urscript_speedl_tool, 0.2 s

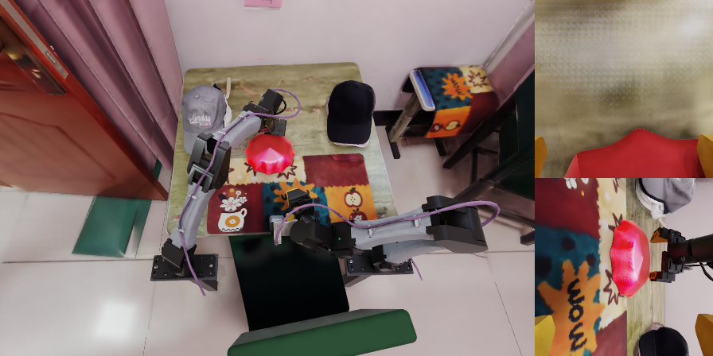R 52 832 337, -44 40 80, -2 -90 44, 87. L -18 914 699, 6 86 50, 99 2 -15, 92. Camera 951, -2 89 46, 100 2 0

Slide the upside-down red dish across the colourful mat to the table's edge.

speedl(in_tool([0.076, -0.076, -0.038, -0.03, 0.12, -0.20]), a=5) # right
rq_move(17) # right
speedl(in_tool([-0.052, -0.001, -0.022, 0.01, -0.07, 0.00]), a=5) # left
rq_move(1) # left
